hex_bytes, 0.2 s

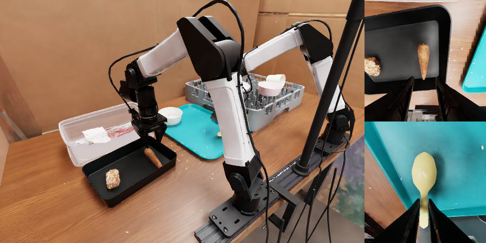R 212 429 687, 9 100 -2, -47 6 88, 13. L -105 391 533, 5 100 -4, 80 -1 60, 42. Camera 475, 0 50 87, 100 1 0

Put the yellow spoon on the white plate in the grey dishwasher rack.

7FD8037EE7ED8177ECFFF7F88067CE8057F8800892
